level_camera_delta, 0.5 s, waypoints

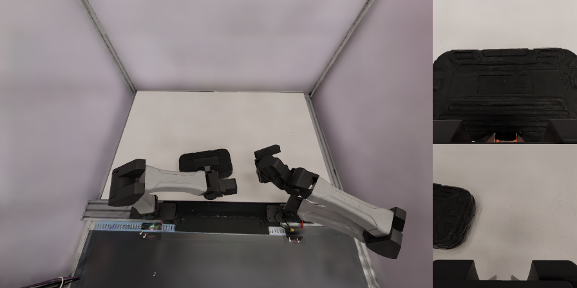R 188 735 273, -24 72 65, 94 0 34, 19. L -45 786 260, -14 70 70, 99 4 16, 31. Camera 843, 0 87 49, 100 0 0

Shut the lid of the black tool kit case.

R500500500501501501501 L513490467499513494499
